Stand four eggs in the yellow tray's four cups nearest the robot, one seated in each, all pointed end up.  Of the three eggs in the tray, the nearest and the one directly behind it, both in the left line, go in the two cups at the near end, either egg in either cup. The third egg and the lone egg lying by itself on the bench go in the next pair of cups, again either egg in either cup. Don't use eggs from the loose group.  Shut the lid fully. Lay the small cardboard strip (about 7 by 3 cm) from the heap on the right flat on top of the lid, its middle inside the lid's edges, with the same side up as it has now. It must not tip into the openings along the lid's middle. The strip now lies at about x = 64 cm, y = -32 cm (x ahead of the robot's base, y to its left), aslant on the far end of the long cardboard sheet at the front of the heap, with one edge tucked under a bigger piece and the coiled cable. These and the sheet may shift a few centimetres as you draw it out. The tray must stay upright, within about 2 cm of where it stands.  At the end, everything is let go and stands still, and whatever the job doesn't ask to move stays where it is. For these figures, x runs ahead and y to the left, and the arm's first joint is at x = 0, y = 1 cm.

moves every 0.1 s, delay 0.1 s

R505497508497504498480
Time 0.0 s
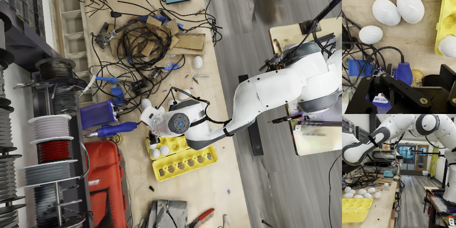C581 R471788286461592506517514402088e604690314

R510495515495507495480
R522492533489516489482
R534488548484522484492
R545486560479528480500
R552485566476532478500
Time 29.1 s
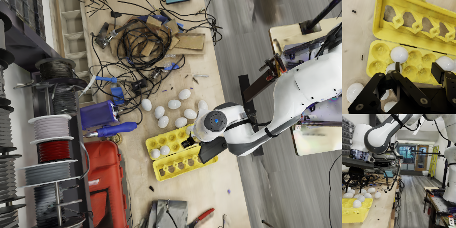C581 R521786270488598487420483443062e623664319

R456510487507452498500
R454511486507452498500
R452510486506452499500
R451509486506452499500
R451509488506453499500
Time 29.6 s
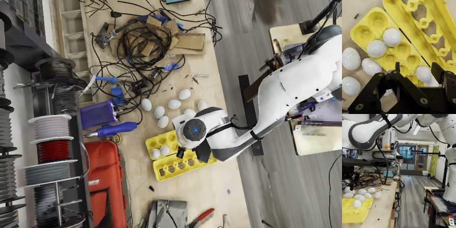C581 R511785266495600492469491405062e614673318

R450512488506455499500
R449516488505458499500
R452521490504466499500
R455525493502474499500
R464522497501485500500
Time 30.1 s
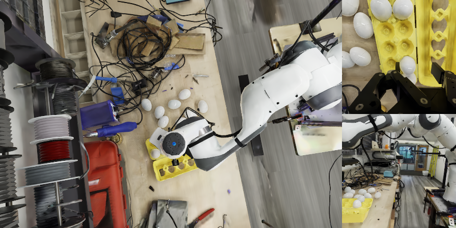C581 R499787261500600498524498403062e604689315

R473517500501493501500
R481511502
R486506502
R489504503
R491504504
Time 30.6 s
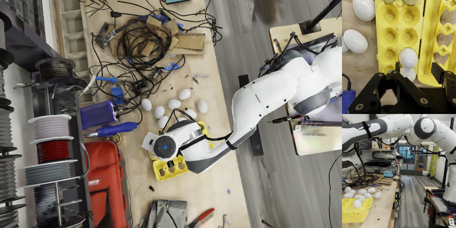C581 R494791260500600498534498406062e600701313

R490504504
R490501503
R491496502
R494494501
R497494500
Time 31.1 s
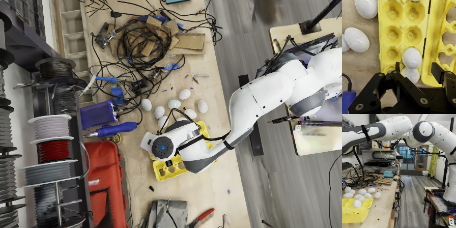C581 R492793261500600499534499406062e599705313

R500496499
R502499499
R503500499
R502501500
R502501500
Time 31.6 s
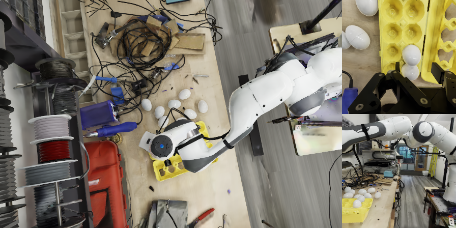C581 R491792261499600498533499406062e599705313

R502501501
R502501500
R502501500
hold
hold
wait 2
